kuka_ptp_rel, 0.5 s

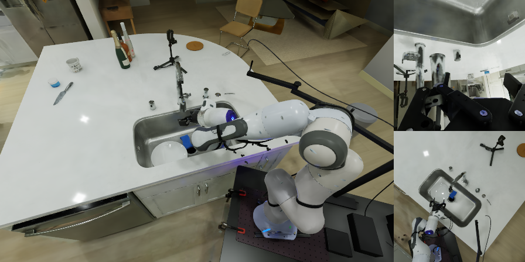R joints 40 -11 -63 -145 31 198 -30, 310 546 229, 36 73 -58, -86 50 10, 89. Camera -308 298 978, 58 17 -80, 27 -96 0

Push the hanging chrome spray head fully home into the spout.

PTP_REL {A1 0.23, A2 13.66, A3 -1.44, A4 6.50, A5 10.08, A6 -2.21, A7 3.73}
